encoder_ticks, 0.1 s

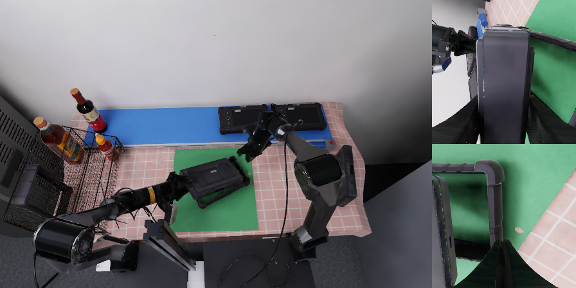R joints 14 104 -72 16 64 -17, 308 -149 97, -12 24 -96, 41 -87 -27, 0. L joints -17 76 -13 66 -53 45, 199 71 142, 39 -84 -37, -33 25 -91, 35. Camera -140 -20 965, 51 -1 -86, -5 -100 -2
2210,3235,1230,2235,2781,1850,0,1854,2910,1904,2793,1449,2560,35

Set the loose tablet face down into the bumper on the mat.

2210,3235,1230,2235,2781,1851,0,1854,2983,1922,2736,1407,2673,0
